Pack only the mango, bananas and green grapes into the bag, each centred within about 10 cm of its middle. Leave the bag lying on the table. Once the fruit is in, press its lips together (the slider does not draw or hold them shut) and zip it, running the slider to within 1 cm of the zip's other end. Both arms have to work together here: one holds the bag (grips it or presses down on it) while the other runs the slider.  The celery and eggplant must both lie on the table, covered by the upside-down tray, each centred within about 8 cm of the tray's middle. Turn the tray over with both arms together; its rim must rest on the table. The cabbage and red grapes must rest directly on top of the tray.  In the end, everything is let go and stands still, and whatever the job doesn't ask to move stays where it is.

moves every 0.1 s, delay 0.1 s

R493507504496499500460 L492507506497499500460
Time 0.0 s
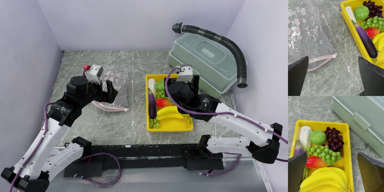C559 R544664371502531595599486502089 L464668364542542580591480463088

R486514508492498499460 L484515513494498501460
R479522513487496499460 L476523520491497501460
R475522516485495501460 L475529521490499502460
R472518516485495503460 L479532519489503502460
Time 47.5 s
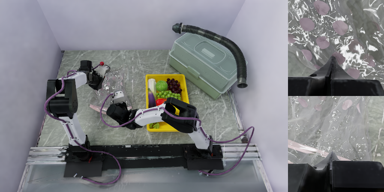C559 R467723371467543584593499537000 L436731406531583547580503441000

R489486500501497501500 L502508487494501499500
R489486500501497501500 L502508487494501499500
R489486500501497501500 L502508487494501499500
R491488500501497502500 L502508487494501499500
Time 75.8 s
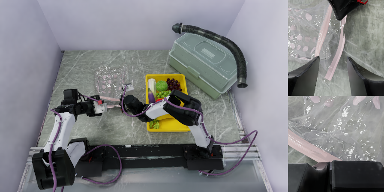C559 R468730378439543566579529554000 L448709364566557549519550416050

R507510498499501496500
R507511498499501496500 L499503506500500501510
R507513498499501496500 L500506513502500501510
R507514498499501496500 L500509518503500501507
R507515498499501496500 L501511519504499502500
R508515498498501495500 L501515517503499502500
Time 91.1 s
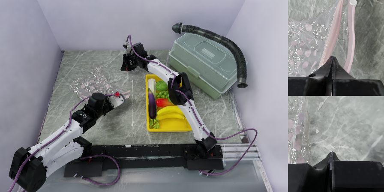C559 R467714430423554535561543567000 L457707368530557577558553438002

R501509499
R501508499
R501507500
R500506500
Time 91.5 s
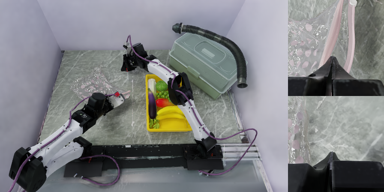C559 R467715430424555535561543566000 L457707368530557577558553438002

R500505500
R500505500
R500503500
hold
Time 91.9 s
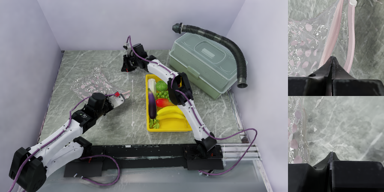C559 R467716430424555534561543566000 L457707368530557577558553438002

hold
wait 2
R505494495504498497500 L496504501502504499499
R510489489507497495500 L492508503504508497499
R518477482513496491500 L487515504506513495499
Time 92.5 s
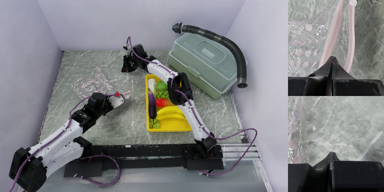C559 R469722428426559532563543565000 L456707369532555577557553438002

R521451479522493490500 L485522504507517494499
R511430491525493496500 L495520501505517496499
R499425503524494502500 L507510499505515497499
R490439507519495504500 L514504498504512498499
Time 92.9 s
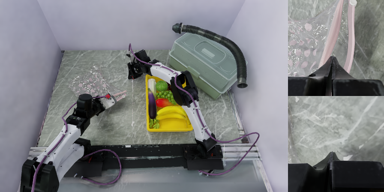C559 R478721422433566534565532569000 L449711370539551577556553436002

R498456493518494498500 L506511499505514497499
R508460480520493492500 L495520500506516495499
R507458479518493493500 L493521499504514496499
R505443477523493495500 L495519499506517495499
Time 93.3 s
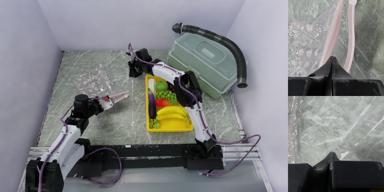C559 R482718418436567538564520574000 L446713372547546576552555435002

R504436477525493496500 L501515499508522494499
R506450478521495496500 L502515497507520494499
R503453474518499500500 L501512496507517495499
R501457472517503504500 L508509493507516496499
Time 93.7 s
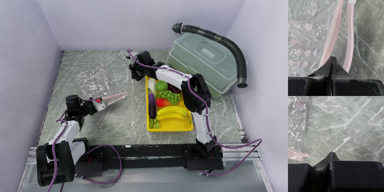C559 R485708411437564544561507579000 L443717374558541570546555430002

R504463463514506506500 L507509492507515495499
R499461473513505507500 L505510492504511496499
R494456475513506510500 L506509491502508496499
R494457475513508511500 L509506490501506497499
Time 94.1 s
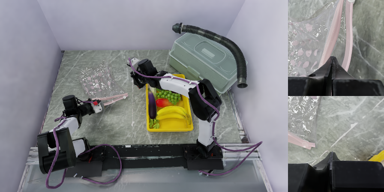C559 R489708400439563549564502577000 L443718374565536567540559430002

R498465463512510510500 L508507490499504497499
R496466471510508509500 L506509490498503497499
R491468473511509511500 L506510489497503497499
R490472475512511512500 L505509490497502498499
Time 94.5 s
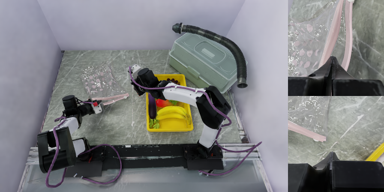C559 R489704389441557556568499573000 L444718373568534566538560430002

R491482465512512511500 L503507493497501498499
R490480472510509510500 L502505495497500498499
R485479478511510511500 L501504496497500498499
R483481483512513513500 L501504497497500499499
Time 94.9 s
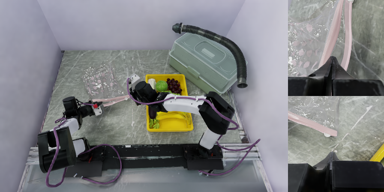C559 R488708377443554562572497569000 L445718372568533565537560430002

R481490477512515512500 L501504497497500499499
R482491478510511511500 L501504497497500499499
R482497482510512510500 L501504498497500499499
R484504486509514510500 L501504498497500499499
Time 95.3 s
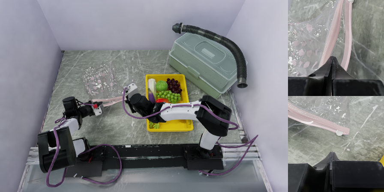C559 R483709369445546570577496564000 L445718372569533565538560430002

R484508485509514509500 L501504498497500499499
R482513484509510509500 L501503498
R484512492509508510500 L501503498
R489503500508507510500 L500503498
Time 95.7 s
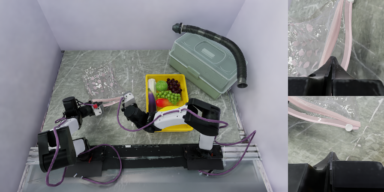C559 R479718363450539577582494556000 L445719372569533565537560429002

R489501503508505510500 L500503498
R487498503507503510500 L500502498
R486499502507502509500 L500502499
R489501500506501507500 L500502499
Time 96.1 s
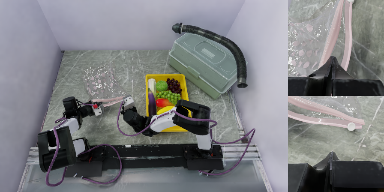C559 R477723365451533580585497553000 L445719372569533564537560429002

R490499499506501506500 L500502499
R491495498506500505500 L500502499
R491495498506500505500 L500502499
R491496498505500504500 L500502499
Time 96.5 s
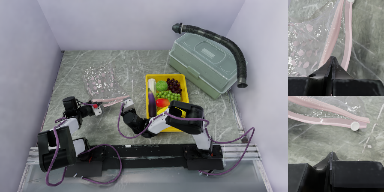C559 R476725365450530581585498553000 L445719372569533564537560429002

R492498498505500503500
R492499498505500503500
R493496498505500502500
R493492498504500503500
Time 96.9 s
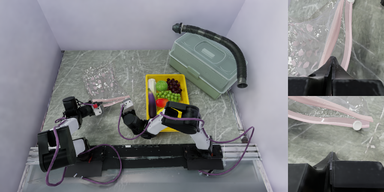C559 R475729365450528582585498553000 L445719372569533564537559429002

R494489497504500503500
R494488497503500503500
R494489497503500502500
R495490497503500501500
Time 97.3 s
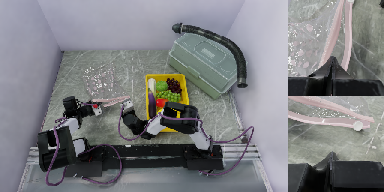C559 R474728366450527582585498552000 L445719372569533564537559429002

R495491497503500501500
R496492499
R497493501
R497494502
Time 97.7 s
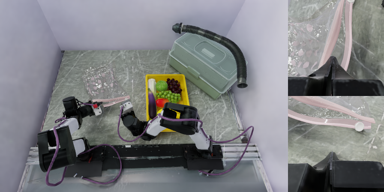C559 R474727364450525583585497553000 L445719372569533564537559429002

R497495501
R497496501
R497496501
R497496501
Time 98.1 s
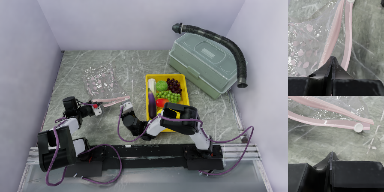C559 R474726365450525583585497552000 L445719372569533564538559429002

R498497500
hold
hold
hold
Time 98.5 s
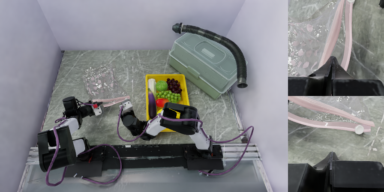C559 R473726365450524583585498552000 L445719372569533564538559429002

R496501508
R491502517
R487503525
R487511530500499499500
R490520531499499496500
R490523528499498495500
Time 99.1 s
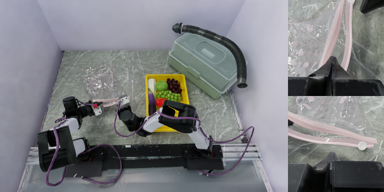C559 R468723372450521584586501551000 L445719372569533564538559429002

R489522523499497496500
R490522519499497496500
R495528512499497496500
R499532506499497496500
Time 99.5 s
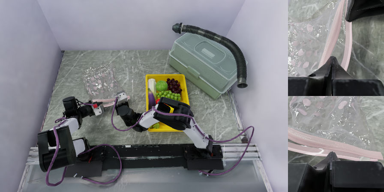C559 R464726379450520584586500551000 L445719372569533564538559429002

R501533503499498497500
R501531503499498498500
R503529502498498497500
R505526502498498496500
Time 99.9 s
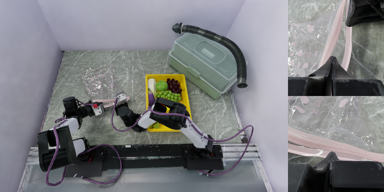C559 R463729379449519584586501552000 L445719372569534564538558428002

R507526501497498494500 L501495499502500501499
R507526501497498493500 L501491498504500501499
R507526501497499493500 L502488496505501501499
R508526501497499493500 L502485497506501501499
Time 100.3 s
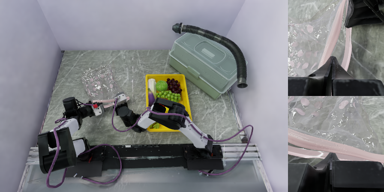C559 R462729379448517584585502552000 L445719371568535565539557428002

R509526501497499493500 L503482499507502502499
R509526500497499492500 L504480499508503502499
R510525500497500492500 L504478499510504502499
R511524500497501491500 L505476500511504502499
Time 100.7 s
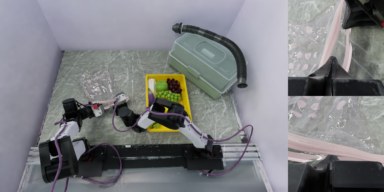C559 R461729379447516583584504554000 L445718369567535566541557428002

R512524501497501491500 L505479501510505502499
R512524501496501491500 L506479501510505502499
R512524501496501491500 L506479501510505502499
R513524501497501491500 L506478501511506502499
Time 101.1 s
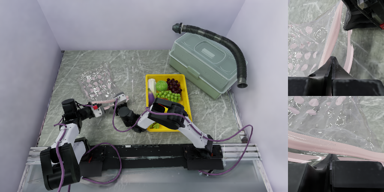C559 R461729379446516582584504554000 L445716368566535567541558430002

R513524501497502491500 L506476501512506502499
R513524501497502491500 L507476501512506502499
R513524501497502491500 L507476501512507502499
R513524501497502491500 L507478502511507502499
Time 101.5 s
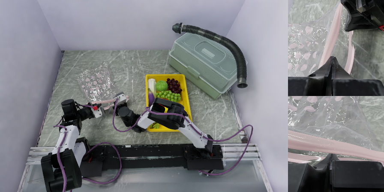C559 R460729379445516582584504555000 L445714367565534568540560431002

R513524501497502491500 L507481503510507501499
R514524501497502491500 L506481504510506501499
R513524501497502491500 L506481504510507501499
R513524501497502491500 L506481504510507501499
R513524501497502491500 L506482503509506501499
R514524501497502491500 L506482503509506501499
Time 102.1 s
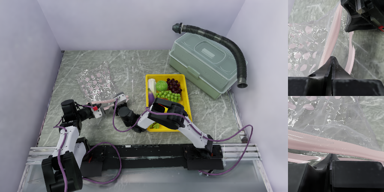C559 R460729379445516582584504555000 L445713367566534568540561431002

R513524501497502491500 L506483503509506501499
R513524501497502491500 L506484503508506501499
R513524500496502491500 L504487503507504500499
R512524499496501491500 L503491503505503500499
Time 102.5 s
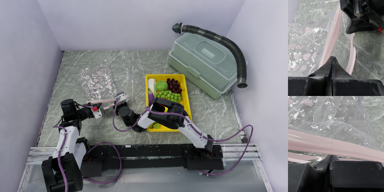C559 R461729380446516583584504554000 L447711367568531566537564432002

R511524497496501491500 L501494503503501500499
R510523497496501491500 L500496503
R510523496496501491500 L499497503
R510523496496501491500 L499497503
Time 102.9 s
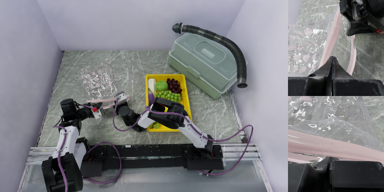C559 R461729380447516583584504553000 L447710367569530566536565433002

R509522496497500491500 L498497503
R509522496497500491500 L498498503
R509522496497500492500 L498498503
R509523496496500491500 L498498503
R509524496496500491500 L498498503
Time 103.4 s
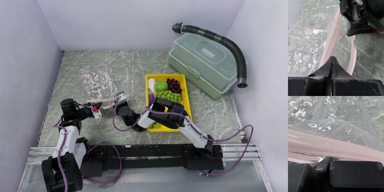C559 R462729381447516583585504553000 L447710367570529565536565433002

R509523496496500491500 L498498502
R509523496496500491500 L498499502
R509523495496500492500 L498499502
R509522495496500492500 L498499502
